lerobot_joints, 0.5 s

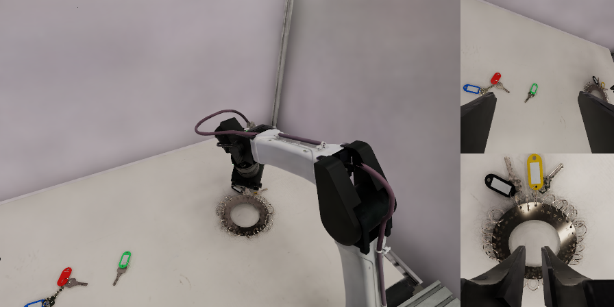R joints 8 114 91 -46 26 46, 445 -293 97, 40 -38 -84, -68 -73 1, 19. L joints -5 44 51 -16 6 -30, 293 246 323, 96 -19 -20, -6 -87 50, 86. Camera -33 0 714, 67 -33 -66, -44 -90 0
{"right_j1.pos": 8.4, "right_j2.pos": 114.0, "right_j3.pos": 91.2, "right_j4.pos": -45.7, "right_j5.pos": 25.8, "right_j6.pos": 45.6, "right_grip.pos": 23, "left_j1.pos": -4.9, "left_j2.pos": 44.1, "left_j3.pos": 50.8, "left_j4.pos": -15.8, "left_j5.pos": 5.9, "left_j6.pos": -29.8, "left_grip.pos": 100}

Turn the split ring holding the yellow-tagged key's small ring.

{"right_j1.pos": 7.6, "right_j2.pos": 114.8, "right_j3.pos": 89.9, "right_j4.pos": -43.3, "right_j5.pos": 26.4, "right_j6.pos": 45.6, "right_grip.pos": 22, "left_j1.pos": -4.9, "left_j2.pos": 44.1, "left_j3.pos": 50.8, "left_j4.pos": -15.8, "left_j5.pos": 5.9, "left_j6.pos": -29.8, "left_grip.pos": 100}
